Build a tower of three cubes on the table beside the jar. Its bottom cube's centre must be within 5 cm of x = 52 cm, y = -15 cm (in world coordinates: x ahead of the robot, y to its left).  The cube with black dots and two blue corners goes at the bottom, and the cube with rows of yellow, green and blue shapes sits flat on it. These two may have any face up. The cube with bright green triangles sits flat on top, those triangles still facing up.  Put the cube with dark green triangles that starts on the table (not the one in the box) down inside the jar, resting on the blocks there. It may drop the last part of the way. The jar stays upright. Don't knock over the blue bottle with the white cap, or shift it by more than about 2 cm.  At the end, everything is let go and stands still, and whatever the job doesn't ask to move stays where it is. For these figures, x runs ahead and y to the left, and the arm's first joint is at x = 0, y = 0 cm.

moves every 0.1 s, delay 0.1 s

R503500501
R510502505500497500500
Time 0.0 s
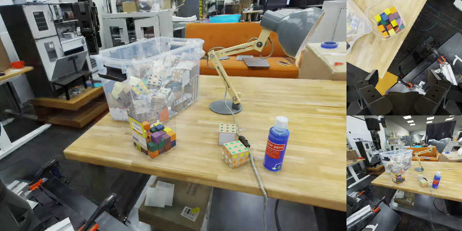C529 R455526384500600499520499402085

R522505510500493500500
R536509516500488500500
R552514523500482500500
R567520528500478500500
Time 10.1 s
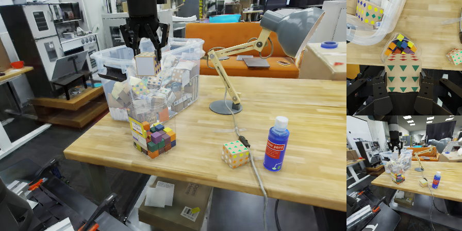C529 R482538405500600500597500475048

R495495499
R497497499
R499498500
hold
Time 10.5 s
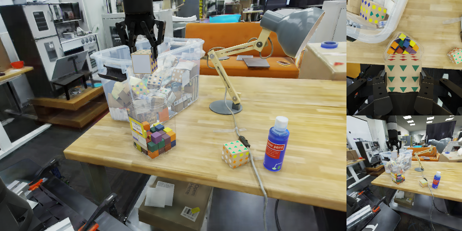C529 R481537405500600500597500475048

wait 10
R502508501
R504529502
R506557503
R505584503
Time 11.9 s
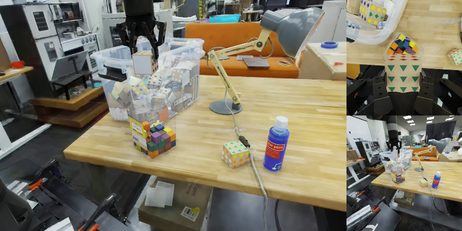C529 R481539406500600500597500475048

R501601500
R496602497
R493585495
R492560495
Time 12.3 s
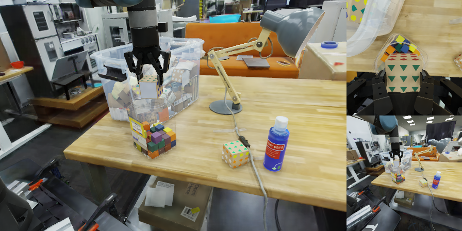C529 R483560406500600500597500475049

R493537495
R495520496
R496511497
R497506498
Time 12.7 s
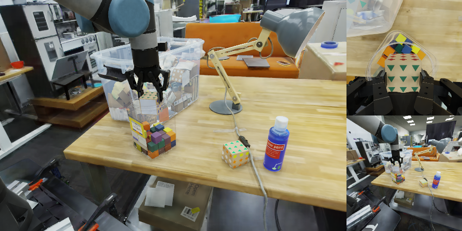C529 R482571406500600500597500475048

R497504498
R498503499
R498502499
hold
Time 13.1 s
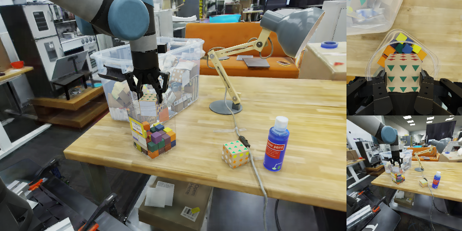C529 R481572405500600500597500475048

hold
hold
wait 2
R500499500500500500516
R500499500500500500516
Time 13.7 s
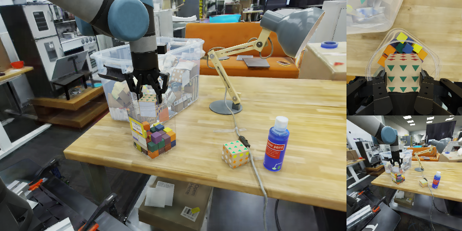C529 R481572405500600500597500475048

R500499500500500500516
R501499500500500500516
R501499500500500500516
R501499501500500500506
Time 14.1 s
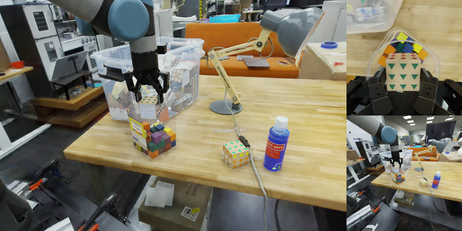C529 R481572405500600500597500475061

hold
hold
hold
hold
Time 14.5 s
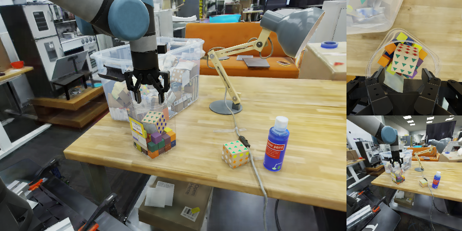C529 R481572405500600500597500475064

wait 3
R499492500
R499483500
R499471500
R500460500
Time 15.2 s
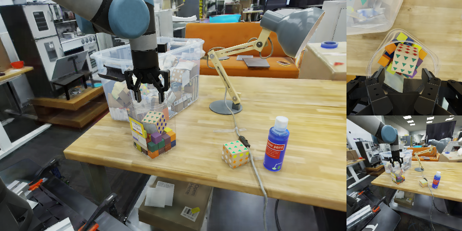C529 R481570405499600500597501475064

R500449500501500499505
R500441500501499499505
R500431504502499498513
R499423509503498498513
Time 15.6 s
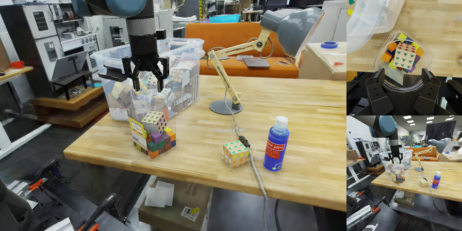C529 R481558405500600500597500475067

R499422524504498497511
R498424537504497497509
R497431551504497497505
R496437562504497497500
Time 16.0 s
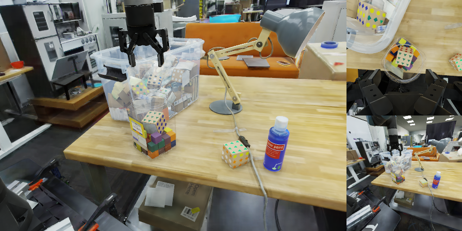C529 R481540412502600503597499477077

R496443568504497497500
R496447573504498497500
R496449574503498497500
R495450575503498497500
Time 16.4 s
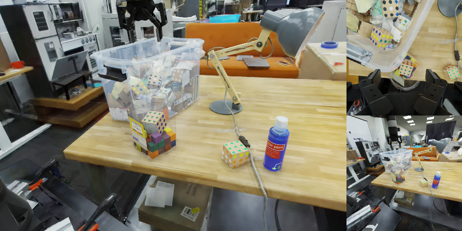C529 R481526428505600506598497479078

R496456568503498498500
R496461561503498498500
R497472543
R498482528
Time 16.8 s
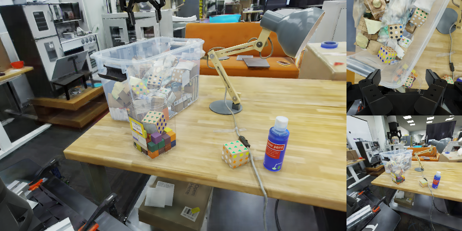C529 R481516443506599508598495480078

R498490515
R499495508
R499498503
hold
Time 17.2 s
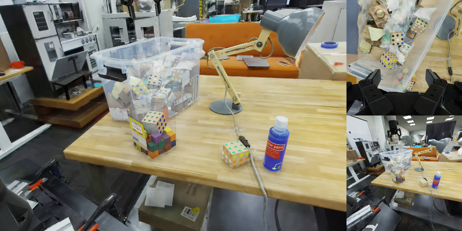C529 R480513448507599509598495481078

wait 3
R501509503
R504529513
R507559526
R508591538
